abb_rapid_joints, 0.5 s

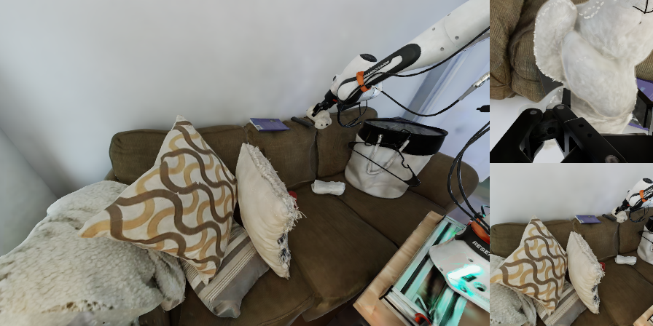R joints -26 26 11 -107 -14 167 -8, 740 -201 658, 52 -14 -84, 1 99 -16, 61. Camera 144 672 944, 69 -45 -56, -52 -85 6
MoveAbsJ [-25.9,25.9,10.6,-107.5,-13.5,166.5,-7.9], vmax, fine, tool0;
g_MoveTo 60.5;

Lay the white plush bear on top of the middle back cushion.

MoveAbsJ [-21.9,34.4,10.5,-93.3,-14.3,161.6,-8.3], vmax, fine, tool0;
g_MoveTo 22.0;
